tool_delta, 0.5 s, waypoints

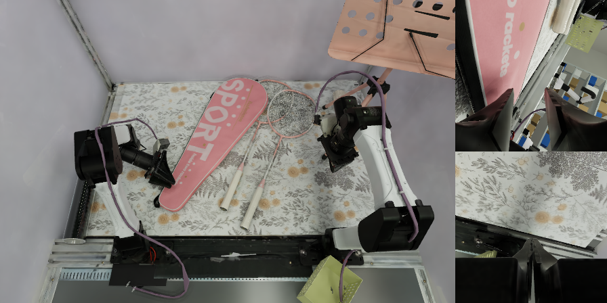R 300 762 388, -6 99 16, 94 0 34, 0. L -226 902 410, 84 50 -21, 51 -86 2, 36. Camera 955, -2 86 51, 100 3 0

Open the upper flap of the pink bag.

L511483505511502513530
